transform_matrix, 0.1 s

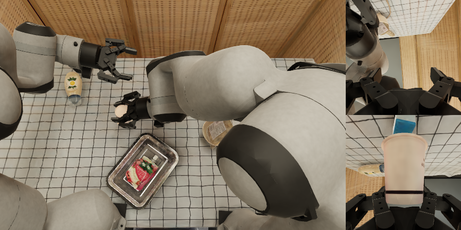R 365 225 120, 1 90 -44, -100 1 0, 48. L 477 159 260, -2 -97 -25, 100 -4 8, 85. Camera 62 5 866, 38 2 -93, 7 -100 1
right matrix: 0.000 -1.000 0.008 0.365 -0.441 0.007 0.897 0.225 -0.897 -0.003 -0.441 0.120; gripper: 0.048
left matrix: 0.082 0.996 -0.015 0.477 0.246 -0.035 -0.969 0.159 -0.966 0.076 -0.248 0.260; gripper: 0.085

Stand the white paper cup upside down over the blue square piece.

right matrix: -0.006 -1.000 0.003 0.366 -0.450 0.006 0.893 0.228 -0.893 0.004 -0.450 0.114
